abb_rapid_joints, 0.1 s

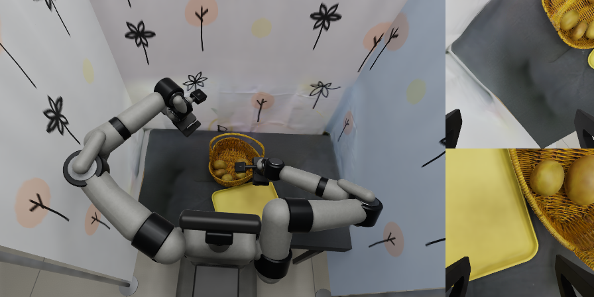R joints -53 70 -70 -142 -3 56 -53, 328 -140 158, 8 10 -99, 100 5 9, 69. L joints -101 55 -67 -104 104 82 10, 396 161 418, 29 0 -96, -63 -75 -19, 89. Camera -157 -1 1197, 51 1 -86, 7 -100 2
T_ROB_R: MoveAbsJ [-53.0,70.2,-70.0,-142.4,-2.6,56.1,-53.0], vmax, fine, tool0;
T_ROB_R: g_MoveTo 68.6;
T_ROB_L: MoveAbsJ [-101.4,54.6,-67.1,-104.0,104.2,82.3,10.1], vmax, fine, tool0;
T_ROB_L: g_MoveTo 89.2;

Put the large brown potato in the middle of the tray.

T_ROB_R: MoveAbsJ [-52.8,63.3,-67.6,-138.8,5.5,52.3,-45.9], vmax, fine, tool0;
T_ROB_R: g_MoveTo 70.1;
T_ROB_L: MoveAbsJ [-101.6,54.7,-67.7,-104.2,104.6,81.8,10.5], vmax, fine, tool0;
